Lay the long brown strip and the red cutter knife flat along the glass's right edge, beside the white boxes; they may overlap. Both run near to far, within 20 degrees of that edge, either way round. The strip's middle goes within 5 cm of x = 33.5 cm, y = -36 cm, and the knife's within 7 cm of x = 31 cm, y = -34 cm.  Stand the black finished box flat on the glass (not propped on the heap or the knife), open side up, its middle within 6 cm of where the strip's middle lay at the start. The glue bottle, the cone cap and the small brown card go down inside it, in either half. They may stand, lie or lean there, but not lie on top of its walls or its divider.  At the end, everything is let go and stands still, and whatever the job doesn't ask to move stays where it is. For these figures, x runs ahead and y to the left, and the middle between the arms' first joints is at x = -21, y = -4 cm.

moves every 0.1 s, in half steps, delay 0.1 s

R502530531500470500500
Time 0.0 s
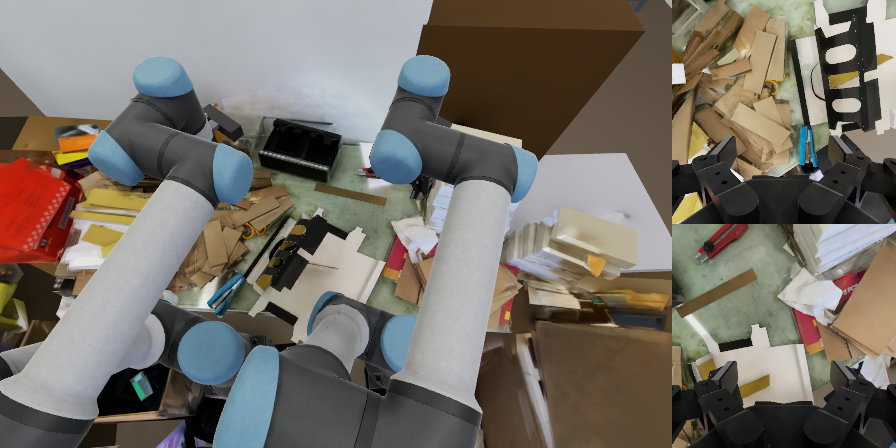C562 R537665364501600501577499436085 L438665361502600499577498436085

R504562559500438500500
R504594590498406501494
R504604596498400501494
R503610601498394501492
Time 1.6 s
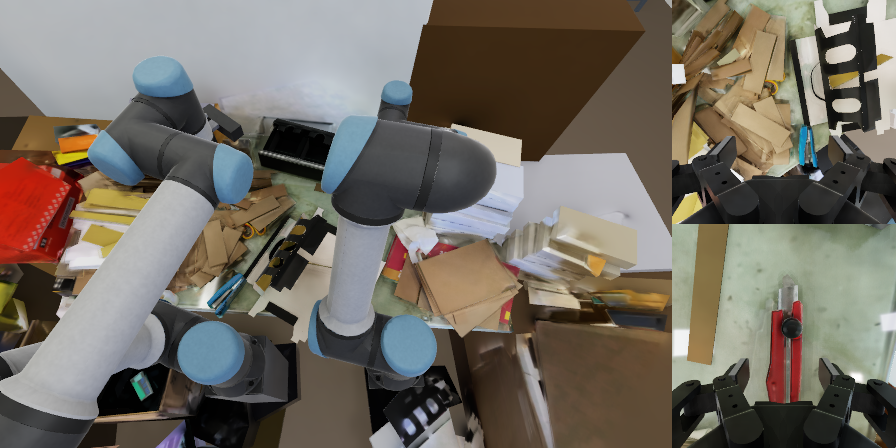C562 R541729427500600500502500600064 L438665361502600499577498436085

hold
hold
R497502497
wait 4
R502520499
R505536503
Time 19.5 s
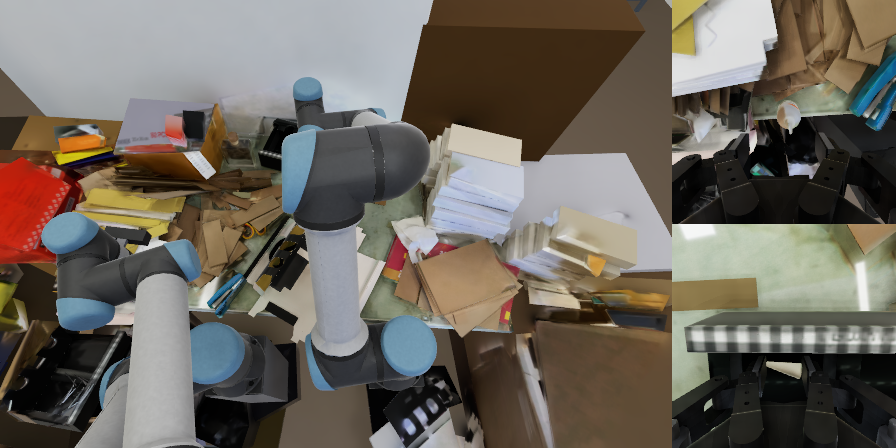C562 R485733433500600500404500528033 L390709318500600500599500488062

R502502499500500500509
R500502500
hold
hold
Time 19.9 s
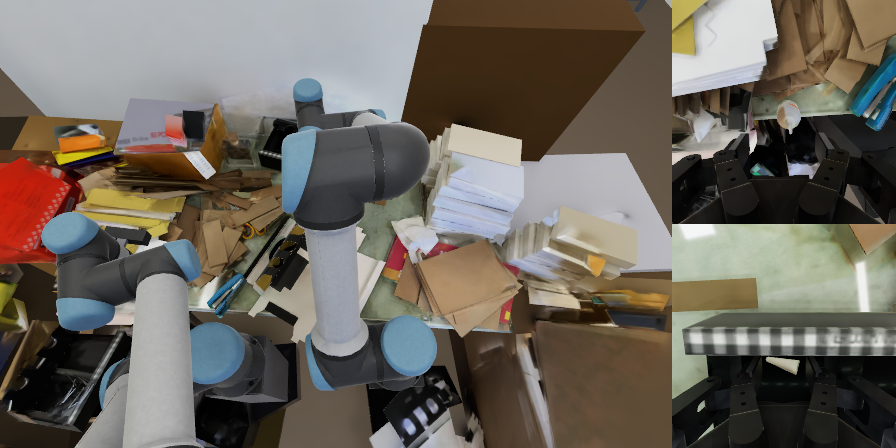C562 R485733433500600500404500528041 L390709318500600500599500488062

hold
R500468500
R500434500
R514400492500488500500
R527392484500476500500
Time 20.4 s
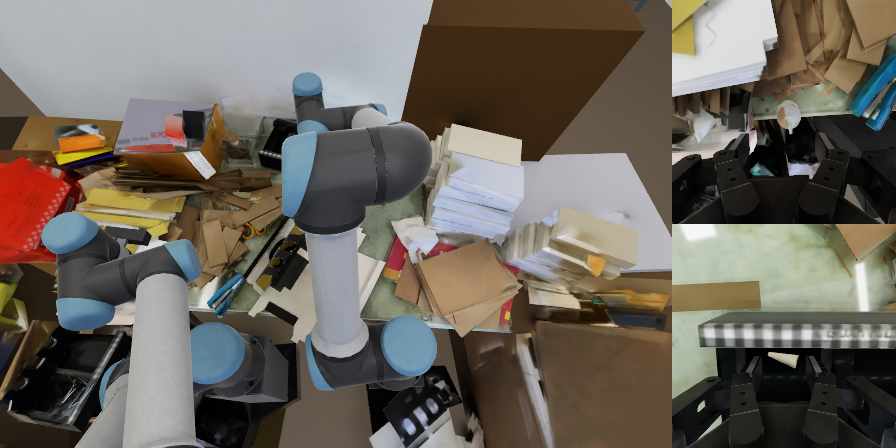C562 R485726433501600500404501527041 L390709318500600500599500488062

R569426463500440500500
R597468444501414502500
R620502432501394502506
R618506432501396502506
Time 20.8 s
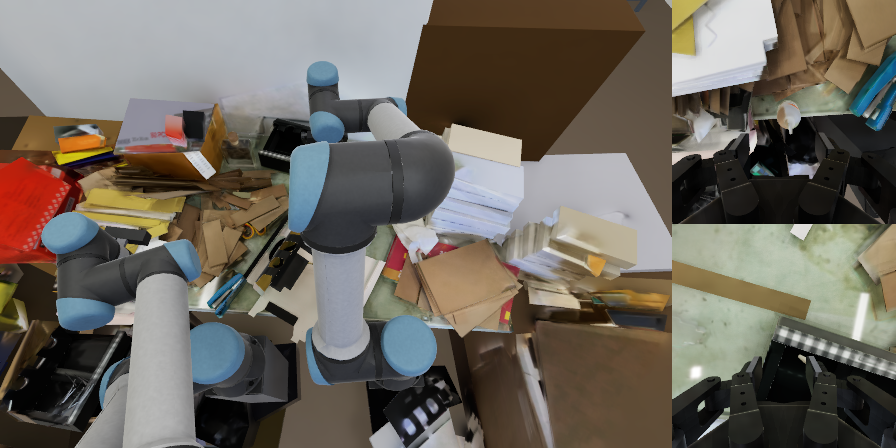C562 R500716424500600499402500480042 L390709318500600500599500488062

R616522433502398499506
R614536433502400499500
R609552437502404499500
R608558439500406500500
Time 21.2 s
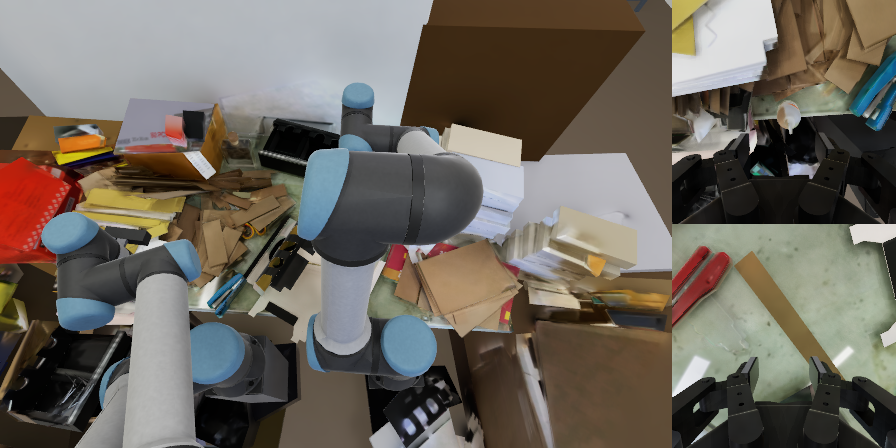C562 R518722413500600500428500430048 L390709318500600500599500488062

R597558444500416500500
R590552448500424500500
R552528471502456499500
R523510487502480499500
